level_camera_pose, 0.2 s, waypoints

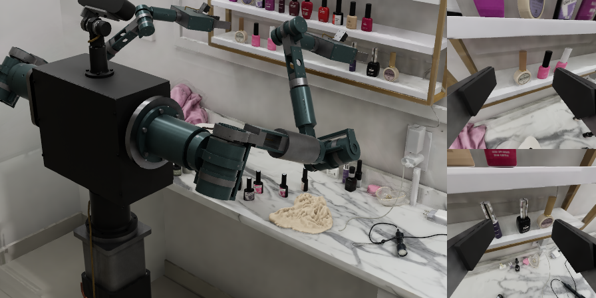R 370 589 1875, 80 32 51, 54 1 -84, 70. L -8 591 2218, 86 24 45, 46 1 -89, 69. Base. Head 0 37. Camera 1061, 0 43 90, 100 0 0
R592647719580532551554501416070 L498648805586524545546501411069 B500500500 E500500

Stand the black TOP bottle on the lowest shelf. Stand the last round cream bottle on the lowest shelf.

R592647718579533551554500416071 L497648805585525546547500412071 E500499
